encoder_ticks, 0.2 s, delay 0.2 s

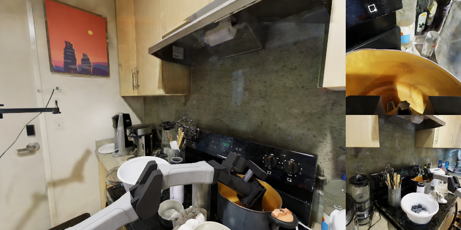R joints -27 158 151 -28 18 12, 592 -348 85, 56 -63 -54, -75 -66 -1, 15. Camera 11 -435 517, 73 67 -12, 67 -74 0
1742,3840,3764,1730,2249,2187,15

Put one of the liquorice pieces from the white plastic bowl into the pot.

1743,3866,3772,1726,2260,2195,31
